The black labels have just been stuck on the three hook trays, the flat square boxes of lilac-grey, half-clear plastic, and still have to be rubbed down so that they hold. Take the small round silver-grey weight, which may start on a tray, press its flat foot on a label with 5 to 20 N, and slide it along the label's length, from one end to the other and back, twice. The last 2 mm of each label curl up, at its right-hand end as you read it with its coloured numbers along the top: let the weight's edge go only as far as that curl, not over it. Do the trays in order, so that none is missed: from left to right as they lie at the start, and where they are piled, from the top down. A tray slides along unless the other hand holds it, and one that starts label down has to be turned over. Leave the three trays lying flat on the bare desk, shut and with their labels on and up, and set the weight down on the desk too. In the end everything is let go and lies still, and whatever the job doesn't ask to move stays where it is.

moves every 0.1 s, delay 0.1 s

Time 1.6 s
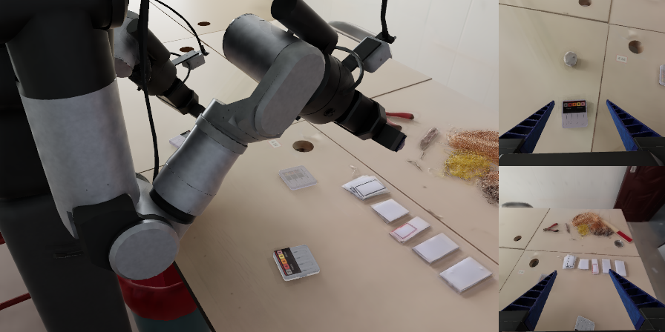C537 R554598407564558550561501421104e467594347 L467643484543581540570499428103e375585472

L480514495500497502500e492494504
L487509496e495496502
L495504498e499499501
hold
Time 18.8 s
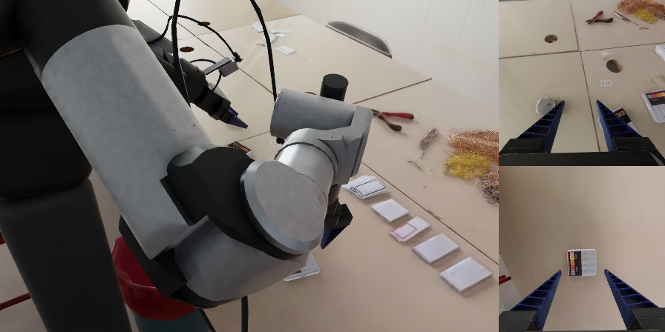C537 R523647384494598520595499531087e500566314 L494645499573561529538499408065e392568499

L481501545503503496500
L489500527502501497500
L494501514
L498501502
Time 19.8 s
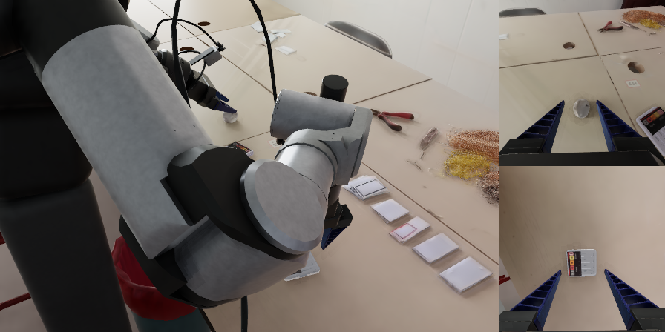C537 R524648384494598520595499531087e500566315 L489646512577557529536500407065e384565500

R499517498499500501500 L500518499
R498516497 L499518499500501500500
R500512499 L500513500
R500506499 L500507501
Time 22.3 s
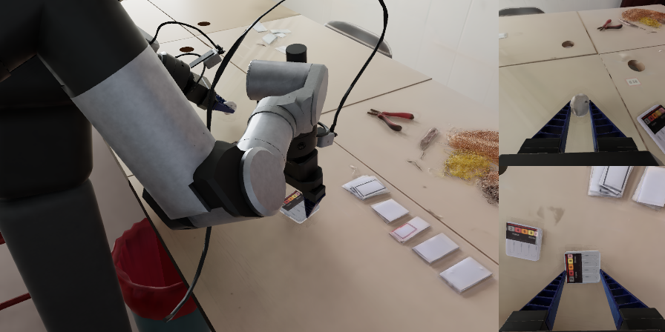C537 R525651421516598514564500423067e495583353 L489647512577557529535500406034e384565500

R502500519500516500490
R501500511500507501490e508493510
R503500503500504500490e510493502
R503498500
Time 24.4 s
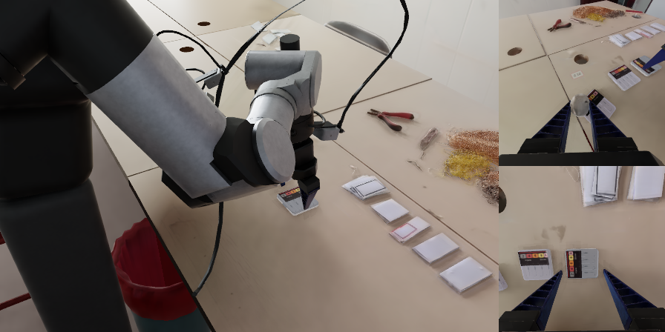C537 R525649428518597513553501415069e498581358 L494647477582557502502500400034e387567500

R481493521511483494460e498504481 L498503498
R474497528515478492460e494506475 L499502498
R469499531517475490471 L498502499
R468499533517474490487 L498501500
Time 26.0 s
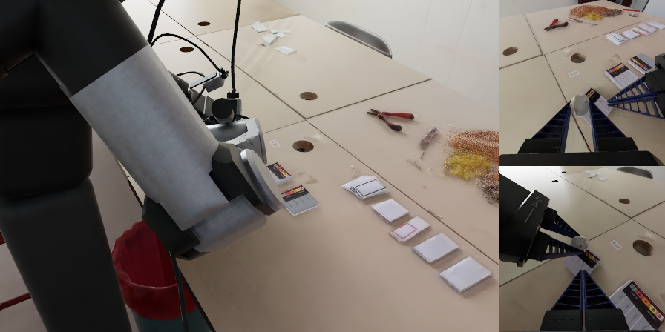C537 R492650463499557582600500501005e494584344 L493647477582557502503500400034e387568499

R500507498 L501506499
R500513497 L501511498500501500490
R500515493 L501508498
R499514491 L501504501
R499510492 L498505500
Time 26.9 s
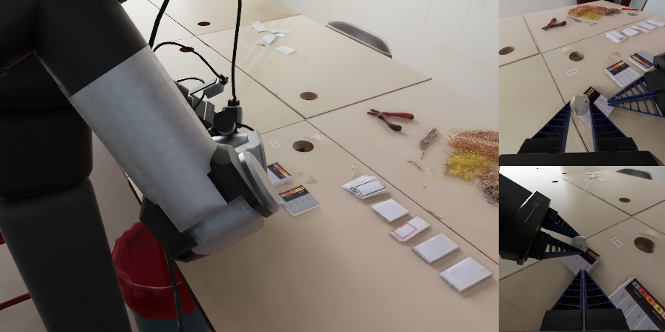C537 R493653462499555583600500502005e493584344 L494650476583556502502501400034e387571496

R499509493 L500507493
R499509493 L500507493
R499509493 L500507492
R499509493 L500507492
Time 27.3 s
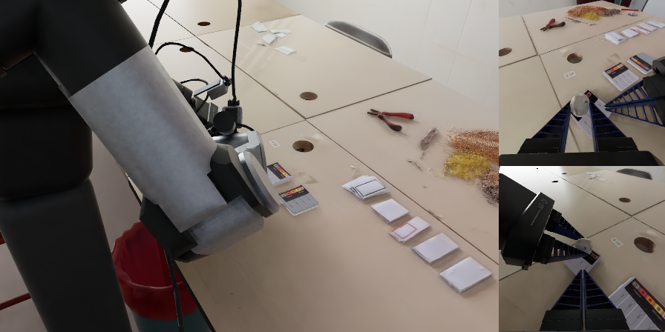C537 R493653462499555583600500502005e493584344 L497650474583556502502501400034e389572496

R499509493 L500507492
R499509493 L498507494
R499509493 L496507496
R499509493 L495507497
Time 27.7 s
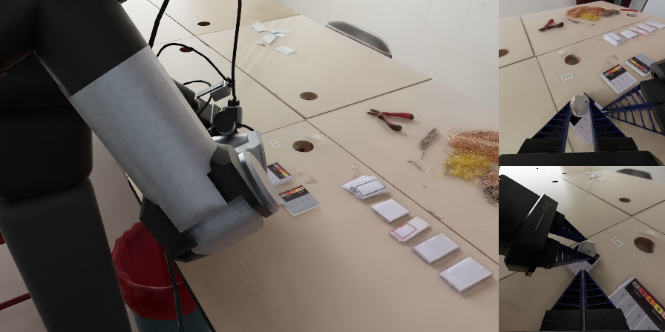C537 R493653462499555583600500502005e493584344 L498651473583556502502501400034e391573495

R499509493 L495507497
R499509493 L495507497
R499509493 L495507497
R499509493 L495507497
R499509493 L495507497
R499509493 L498507495
R499509493 L500507492
R499509493 L496508496
R499509493 L491509500
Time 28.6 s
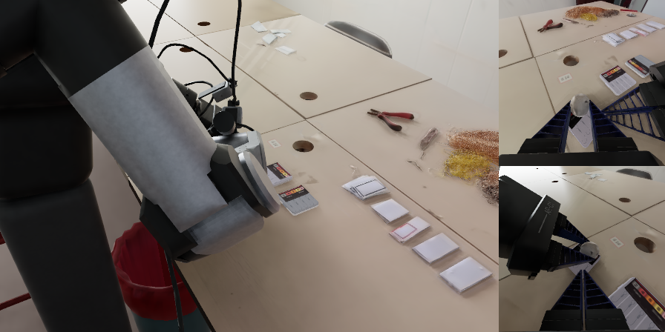C537 R493653462499555583600500502005e493584344 L499651471583556502501501400034e391573495

R499509493 L488509504
R499509493 L485509508
R499509493 L483509511
R499509493 L483508513
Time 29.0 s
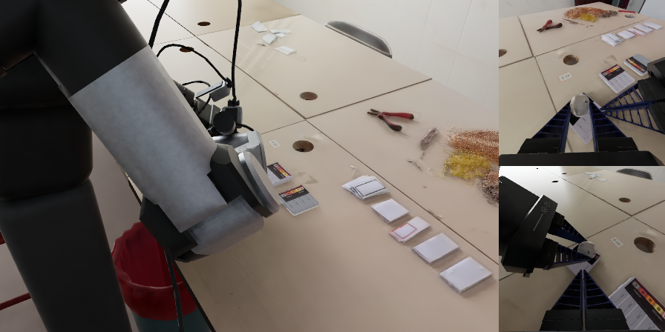C537 R493653462499555583600500502005e493584344 L497651473583555500500500400034e389572496

R499509493 L483508512
R499509493 L484508512
R499509493 L490507506
R499509493 L495505500
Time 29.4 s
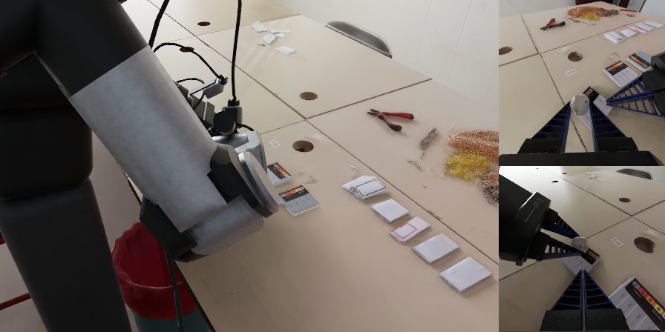C537 R493653462499555583600500502005e493584344 L494651476583556500501500400034e387571496

R499509493 L499505497
R499509493 L501506494
R499509493 L502506492
R499509493 L502506492
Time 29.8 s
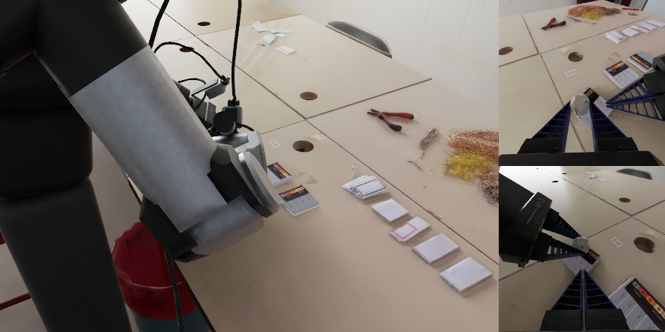C537 R493653462499555583600500502005e493584344 L495651475583556502502501400034e388571496

R499509493 L502506492
R499509493 L502506491
R499509493 L502506491
R499509493 L502506491
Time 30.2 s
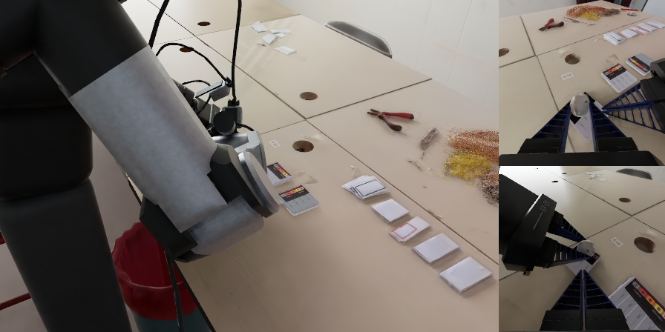C537 R493653462499555583600500502005e493584344 L498651472583556502502501400034e391573495

R499509493 L498507496
R499509493 L493509501
R499509493 L489508506
R499509493 L486508509
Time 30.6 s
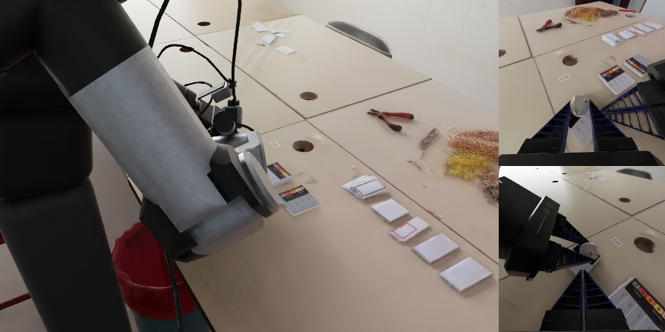C537 R493653462499555583600500502005e493584344 L498651471583556500501500400034e390573495

R499509493 L484508511
R499509493 L484508512
R499509493 L484508512
R500509493 L485508512
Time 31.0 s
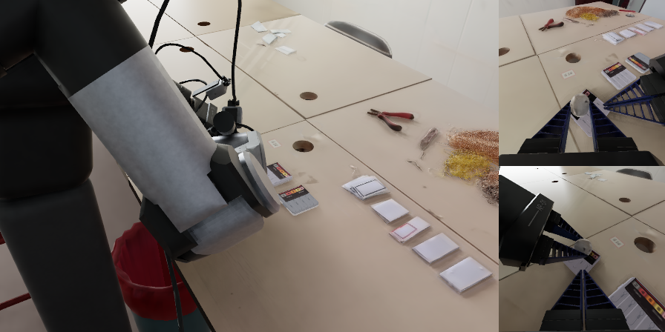C537 R493653462499555583600500502005e493584344 L495651475583556500500500400034e388571496

R500505496 L493503507
R500500500 L501498502
R500492500 L502490500
R500485499 L501483500
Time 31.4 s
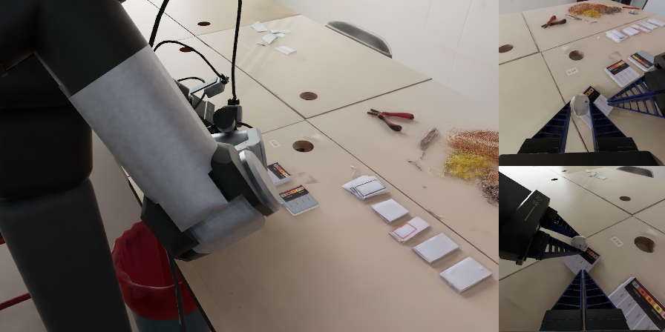C537 R493652462499558582600500502005e493584343 L493650476581558502502500400034e387569498

R505484496500502500500 L502487499
R510488491500504500500 L502495499
R521489477500508500500 L506496495500502500490
R530487467501512500500 L512493490501504500490
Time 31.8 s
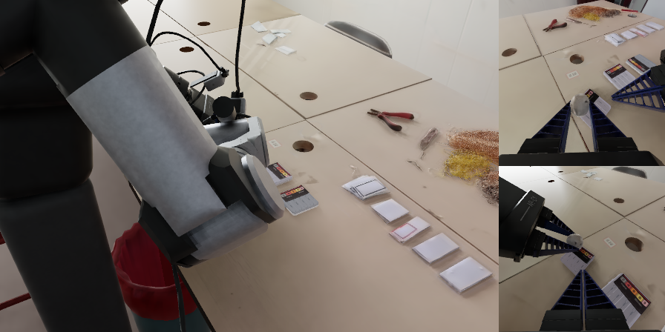C537 R498646457504558581600500495005e493583338 L494646475581558501501500400034e390567500

R533499463500513500500 L526488478501508499490
R532511463500513500500 L535487468500511499490
R524514472500510500500 L542495463500513499490
R514513482500506500500 L542508463500513499490
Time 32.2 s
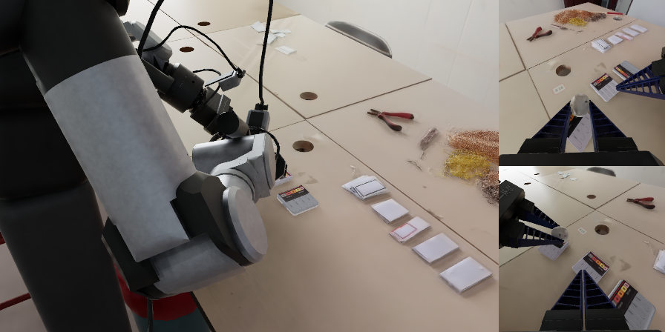C537 R511649443518558580598500478005e488583328 L507643463581558489486500401034e401567501

R506506493 L533513472500510499490
R502503497 L524514482501507500490
L512508492501503500490
L504501498
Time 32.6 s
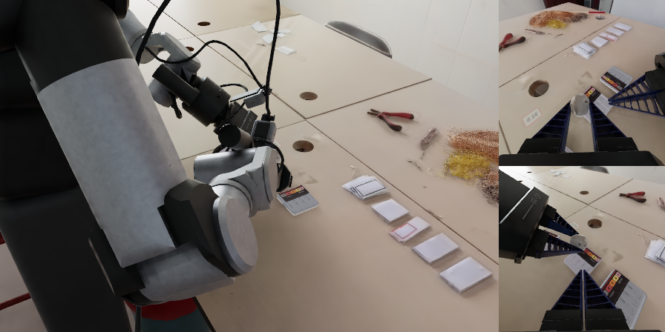C537 R512650441520557579597499476005e487583326 L517648454579557480475500403034e413570498

hold
hold
L502499500
L502499500
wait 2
R501504500 L501503499
R501509499500500501500 L501506499
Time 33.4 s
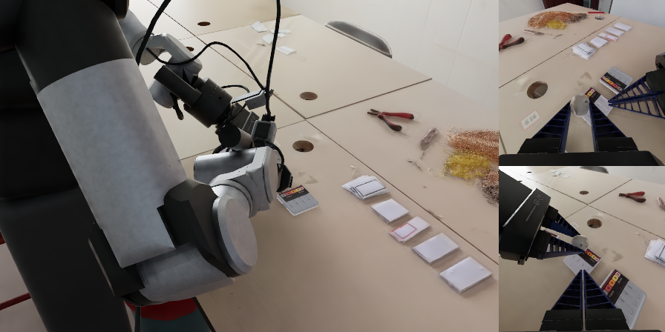C537 R513651441520557579597499476005e486583326 L518648454580557480475501403034e414570497

R499512495 L500506499
R498512492 L500504500
R498509493 L497506499
R498508493 L493509499
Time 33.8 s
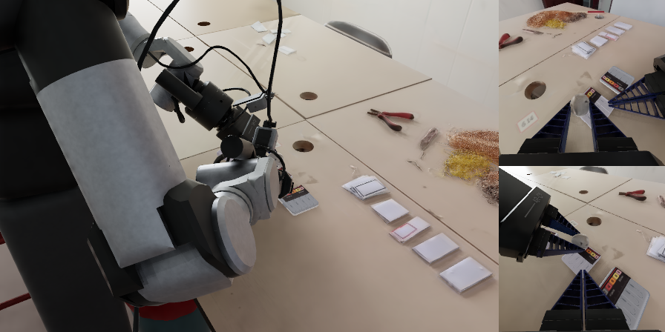C537 R513653441520556581597500476005e486583326 L517650454580557480475501403034e414572496

R498508494 L495507497
R498508494 L498505495
R498508494 L499505493
R498508494 L500505492
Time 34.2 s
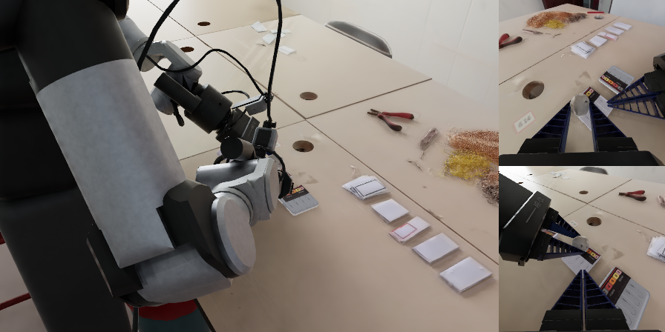C537 R513653441520556581597500476005e486583326 L518651453580556480476501403034e414573494

R498508494 L500505492
R498508494 L500505493
R498508494 L500505493
R498508494 L500505493
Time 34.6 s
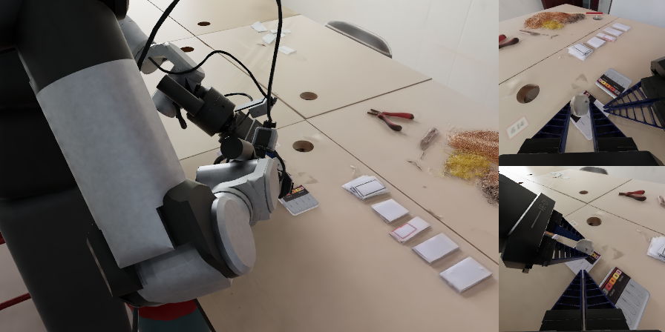C537 R513653441520556581597500476005e486583326 L520651450580556480476501403034e416574493

R498508494 L498505496
R498508494 L496505499
R498508494 L496505500
R498508494 L496505500
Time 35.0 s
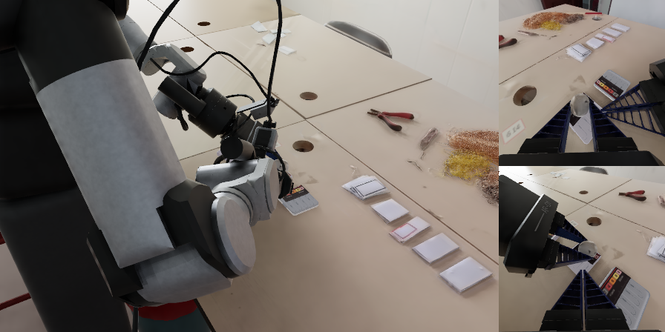C537 R513653441520556581597500476005e486583326 L520651449580556480475501403034e417574492

R498508494 L496505500
R498508494 L496505500
R498508494 L496505500
R498508494 L496505500
R498508494 L497505497
R498508494 L499505495
R498508494 L497506499
R498508494 L494508505
R498508494 L491508509
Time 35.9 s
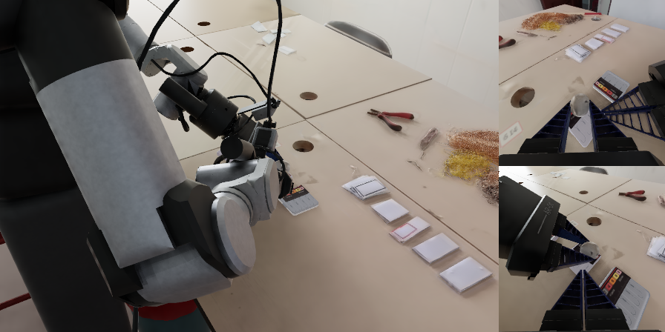C537 R513653441520556581597500476005e486583326 L521651448580556479475501403034e417575492

R498508494 L489508513
R498508494 L488508517
R498508494 L487508518500498503490
R498508494 L487508517500498503490
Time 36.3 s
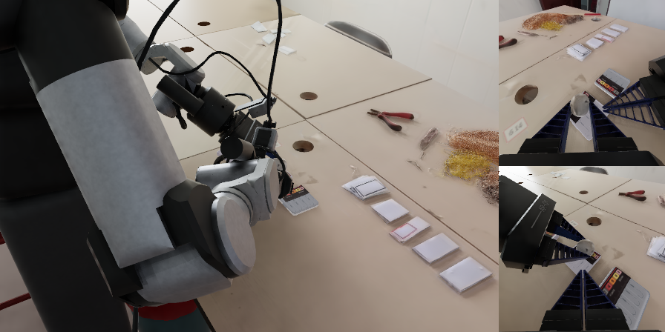C537 R513653441520556581597500476005e486583326 L519651451580556479475500403034e415574494

R498508494 L488508516
R498508494 L492506508
R498508494 L495504501
R498508494 L498505496
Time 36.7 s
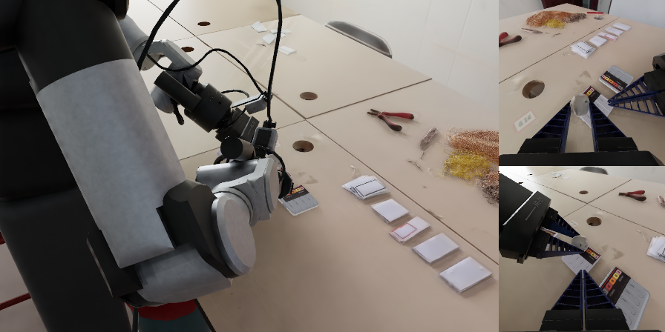C537 R513653441520556581597500476005e486583326 L517651454580557480476499403034e414573495

R498508494 L500505493
R498508494 L500505492
R498508494 L500505492
R498508494 L500505491
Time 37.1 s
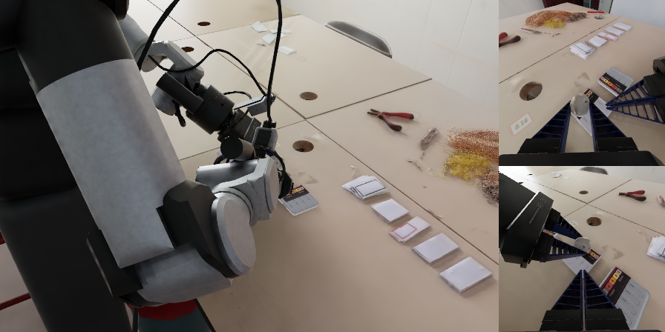C537 R513653441520556581597500476005e486583326 L519651451580557480476500403034e415573494

R498508494 L500505491
R498508494 L500505491
R498508494 L500505491
R498508494 L497506497
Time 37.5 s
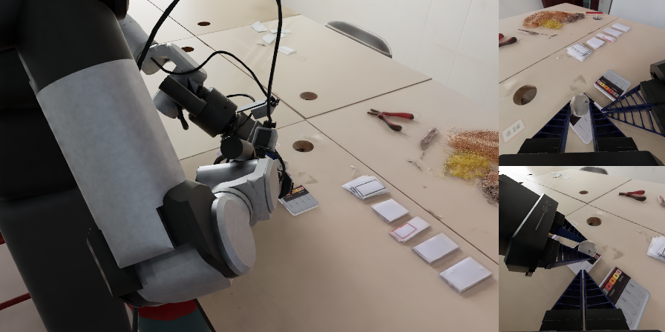C537 R513653441520556581597500476005e486583326 L521651448580557480476500403034e417574493

R498508494 L494508504
R498508494 L492508509
R498508494 L489508513
R498508494 L488508516
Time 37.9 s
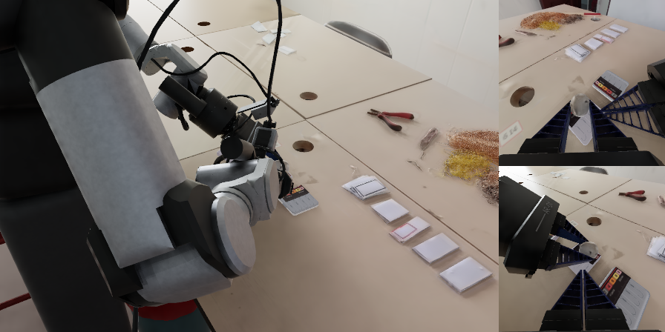C537 R513653441520556581597500476005e486583326 L520651449580556478474499403034e416574493

R498508494 L488508517
R498508494 L488508517
R498508494 L488508517
R499503497 L495502509
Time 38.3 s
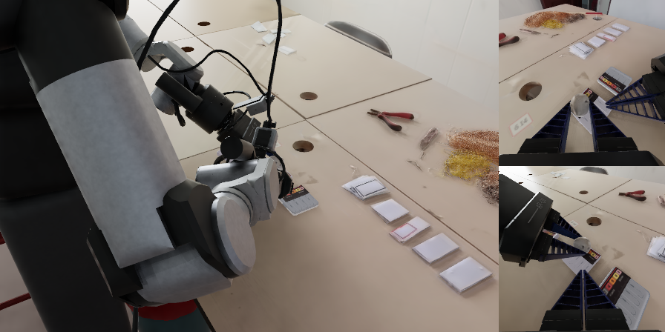C537 R513653441520556581597500476005e486583326 L518651453580556478474499403034e414572495

R500499500 L502496501
R500491500 L502489499
R500484500 L501481500
R506483497501502500500 L501486500
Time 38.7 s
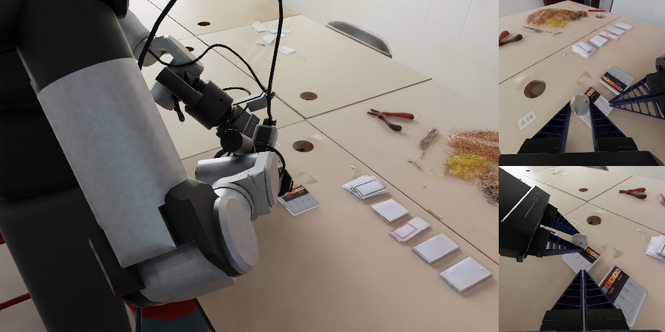C537 R513650440520558579597500476005e486583325 L517647454579558480476499403034e415570497

R511487492500505500500 L501495499
R523490479499510500500 L501496492
R533488472500513500500 L503492486
R536501469500514500500 L506487467
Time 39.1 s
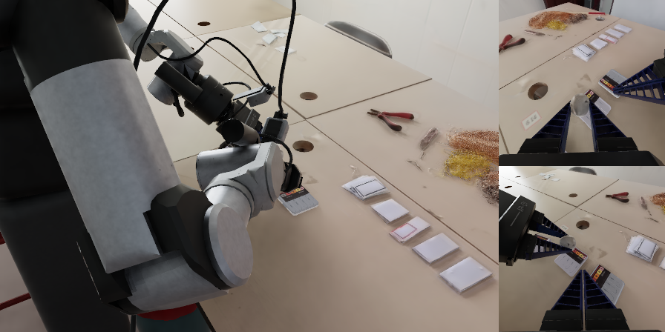C537 R522645433530558576593500463005e484582321 L518645452579558480476499403034e417570496

R533513472500513500500 L508486455
R520516480500509500500 L508498447499502499490
R511509490500505500500 L508511451
R504504497 L504515469
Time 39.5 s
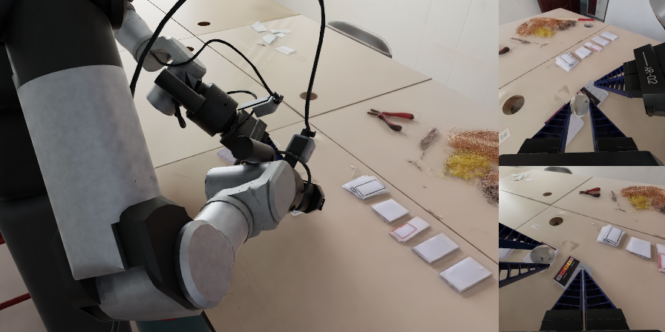C537 R532650425540558571587500451005e480582319 L522645432579557479475499403034e423574490

L502511483
L502506496
L500502498
hold
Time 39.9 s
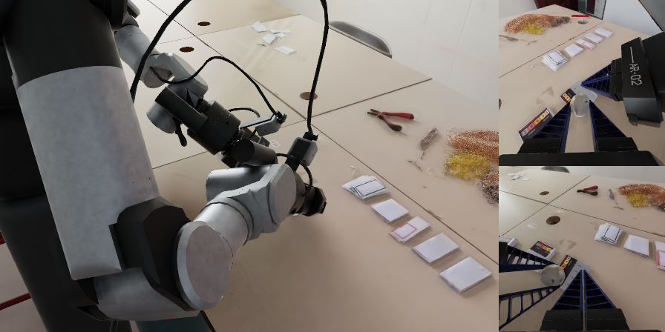C537 R532650424541558571587500450005e480583319 L522648427579558480475500403034e425578484

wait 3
R500505501500499500500 L501503500
R501511501 L502508500501501499490
R499514496 L502507500
R496513492 L501504500
